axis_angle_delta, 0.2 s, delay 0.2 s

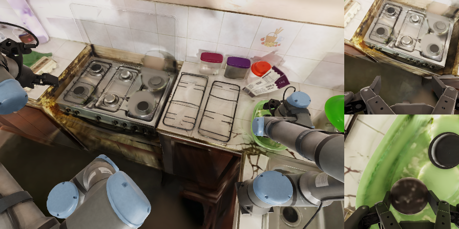R 316 -534 50, 7 2 -100, 20 -98 0, 67. L 368 442 435, 48 1 -88, 0 -100 -1, 88. Camera -139 -22 956, 55 -1 -83, -5 -100 -2

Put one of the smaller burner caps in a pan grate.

right position: 2.8 3.7 3.6; rotation: -0.02 -0.05 -1.00 6.9; gripper: 5.8
